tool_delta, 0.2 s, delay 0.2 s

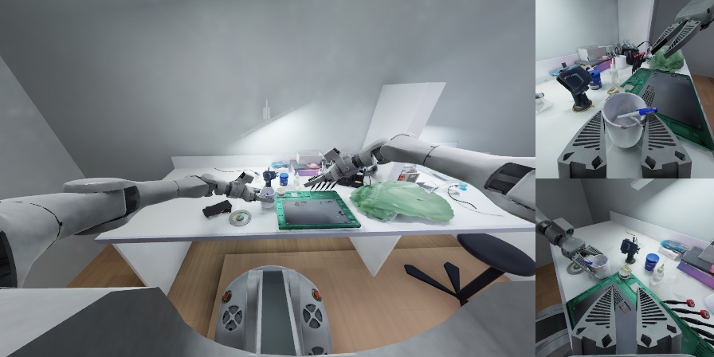R 215 409 668, -60 67 43, 58 0 81, 51. L -3 505 679, 74 51 44, 51 0 -86, 93. Base. Camera 577, 0 50 87, 100 0 0

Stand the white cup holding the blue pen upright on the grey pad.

R500500500500500500501 L522496489501501500473 B500500500
